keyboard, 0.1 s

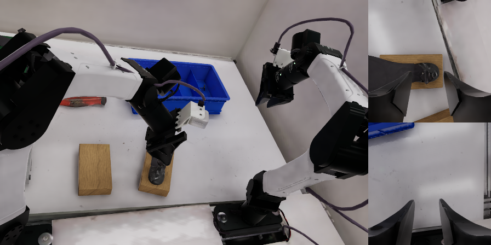R 414 510 667, -5 88 48, 100 0 10, 36. L 145 582 460, 73 67 -15, -8 -14 -99, 46. Camera 715, 22 69 69, 95 -30 0

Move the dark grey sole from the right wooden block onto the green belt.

L> f1
